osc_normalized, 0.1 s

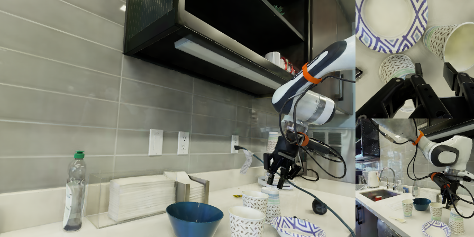R 556 -218 149, 17 25 -95, 53 79 31, 31. Camera 228 533 294, 76 -65 8, -65 -75 6

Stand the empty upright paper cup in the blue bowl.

[0.004, 0.037, -0.007, 0.000, 0.000, 0.000, 0.26]
